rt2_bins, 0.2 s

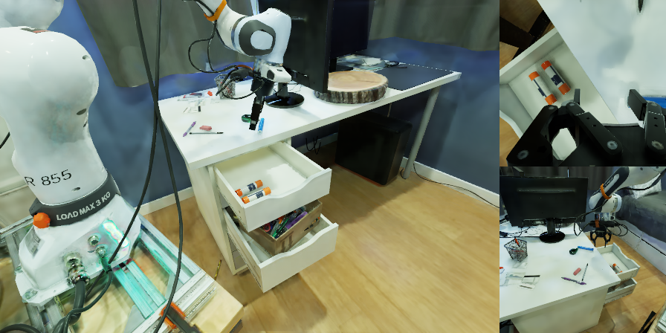R 548 58 62, -25 17 -95, 82 57 -12, 66. Camera -33 -487 432, 58 59 -57, 66 -74 -9

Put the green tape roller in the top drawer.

0 143 145 128 120 121 114 60
